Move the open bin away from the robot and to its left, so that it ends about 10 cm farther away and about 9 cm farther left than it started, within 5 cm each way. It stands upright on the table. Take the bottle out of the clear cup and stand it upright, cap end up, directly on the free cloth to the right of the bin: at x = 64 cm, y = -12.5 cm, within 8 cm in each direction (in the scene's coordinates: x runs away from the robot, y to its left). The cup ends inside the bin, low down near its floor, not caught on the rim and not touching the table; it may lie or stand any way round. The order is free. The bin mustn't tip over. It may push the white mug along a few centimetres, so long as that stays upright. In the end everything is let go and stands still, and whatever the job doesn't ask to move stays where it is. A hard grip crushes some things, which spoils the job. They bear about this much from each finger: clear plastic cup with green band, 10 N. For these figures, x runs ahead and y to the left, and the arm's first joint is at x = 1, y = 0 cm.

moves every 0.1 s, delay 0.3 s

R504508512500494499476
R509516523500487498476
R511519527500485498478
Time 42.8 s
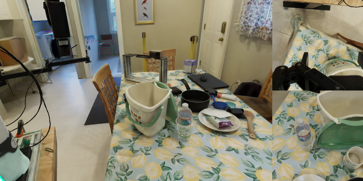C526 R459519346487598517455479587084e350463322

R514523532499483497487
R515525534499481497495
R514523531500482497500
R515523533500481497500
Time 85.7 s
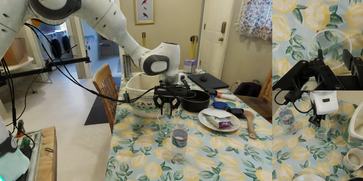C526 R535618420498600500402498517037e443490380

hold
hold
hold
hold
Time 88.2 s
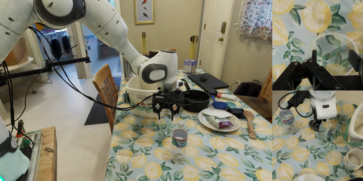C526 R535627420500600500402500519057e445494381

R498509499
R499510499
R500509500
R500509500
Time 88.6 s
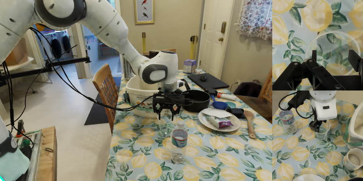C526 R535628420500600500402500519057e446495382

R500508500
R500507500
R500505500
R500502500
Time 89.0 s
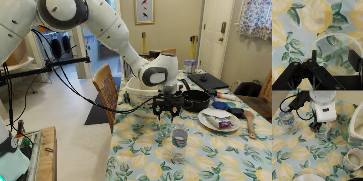C526 R535631420499600500402499519057e446497382

hold
hold
hold
R499502499
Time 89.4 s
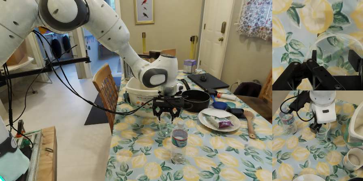C526 R535632420499600500402499519056e447498382

R499503499
R499503499
R499503499
R498502499
R498502499
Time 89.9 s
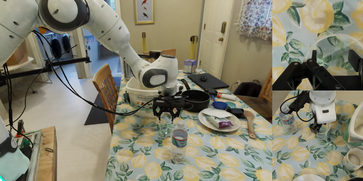C526 R535632420500600500402500518056e447498382

R498502499
R498502499
R498502499
R498502499
R498502499
R498502499
R499502499
R499501499
R499501499
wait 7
R499487500
R499474500
R499452500
R499430500
R497413499
R496427497
R493426495
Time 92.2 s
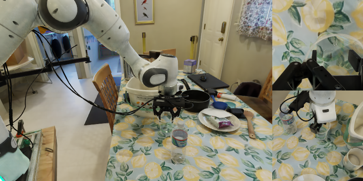C526 R535630421500600501402500518056e446496382

R492427494497500500500
R493421494496500500500
R493415495496500500500
R493411497497501499500
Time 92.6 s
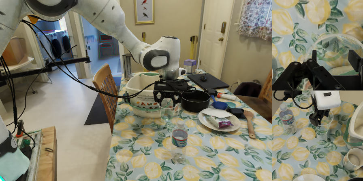C526 R536611422499600503402499518056e442487378

R491413507497502499500
R489417516497503499500
R486435527496503499500
R485451534496503499500
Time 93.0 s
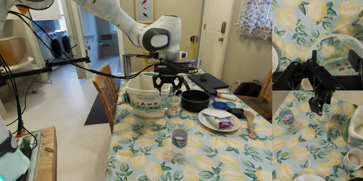C526 R535591422499600503401498515056e436479375

R485465536496503499500
R486476538496503499500
R488482539496503499500
R490486540496503499500
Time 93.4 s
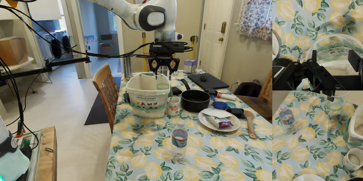C526 R531574431499600504401498515056e431474374

R491489542496504499500
R492490543496504499500
R492490543496504498500
R492490544496503498500
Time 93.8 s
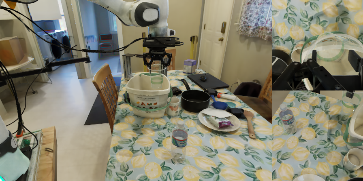C526 R525572444498600504401498515056e429475378

R493489542496503498500
R494489538496503498500
R498489530496503498500
R500488525496504497500
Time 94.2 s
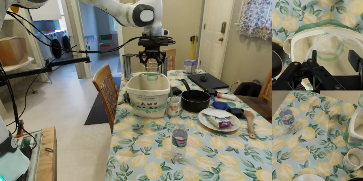C526 R520572458498600503401497515056e430479383

R501488520496504497500
R501487517496504497500
R501487514496503498500
R501487512497503498500
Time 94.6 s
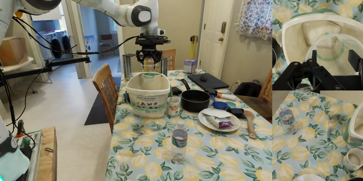C526 R517573469498600503401497515056e431484388

R502487510497503498500
R501487509497503497500
R500487509496503497500
R500487509496504497500
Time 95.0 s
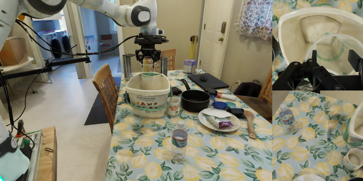C526 R516573472497600503401497515056e431486390

R501487506496504498500
R502487503497503498500
R504487501497503498500
R503487500497503497500
